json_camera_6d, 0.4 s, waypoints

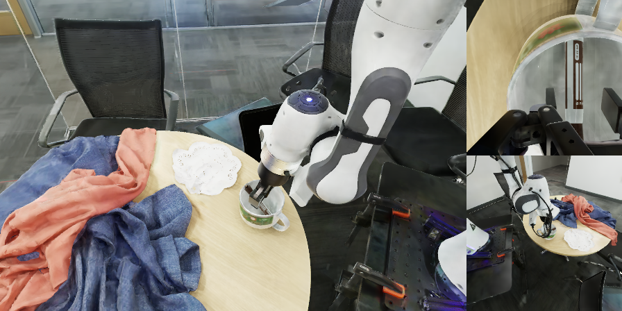R 72 113 796, -18 61 77, -58 57 -59, 45. Camera 723, 1 -71 -71
{"arm": {"position": [0.072, 0.113, 0.796], "rotation": [0.796, 0.551, -0.250, -0.577, 0.568, -0.587], "gripper": 0.045}}

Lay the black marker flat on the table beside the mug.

{"arm": {"position": [0.070, 0.121, 0.810], "rotation": [0.784, 0.565, -0.257, -0.595, 0.565, -0.572], "gripper": 0.045}}
